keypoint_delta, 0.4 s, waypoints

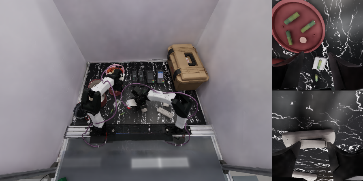R 36 911 395, -27 96 2, -43 -14 89, 64. L -160 883 516, 10 94 32, 95 0 -31, 61. Camera 952, 0 86 50, 100 0 0

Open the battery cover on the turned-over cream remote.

R513515478514503510518505502 L500500500496500502504500499
